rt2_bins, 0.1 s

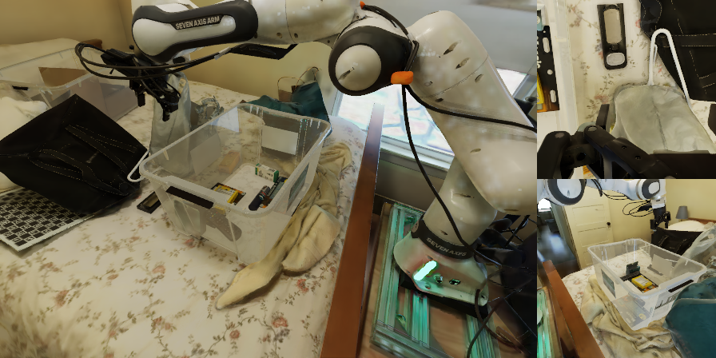R 837 52 324, 25 -1 -97, 97 0 25, 87. Camera 233 568 670, 31 -73 -62, -90 -44 7

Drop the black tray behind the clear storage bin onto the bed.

0 128 128 128 128 128 128 0
